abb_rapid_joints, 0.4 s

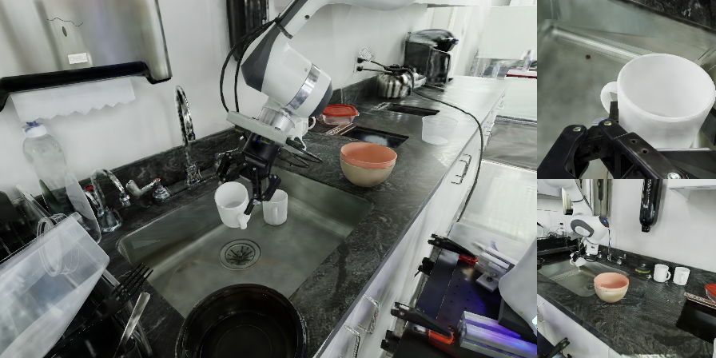R joints 7 20 4 -123 65 134 33, 555 237 215, 5 69 -72, 96 16 22, 70. Camera 152 579 570, 57 -66 -49, -76 -64 -3
MoveAbsJ [7.5,19.5,4.1,-122.6,65.4,133.9,33.3], vmax, fine, tool0;
g_MoveTo 69.9;

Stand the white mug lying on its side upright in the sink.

MoveAbsJ [6.9,28.1,8.9,-119.4,84.2,134.0,30.8], vmax, fine, tool0;
g_MoveTo 30.6;
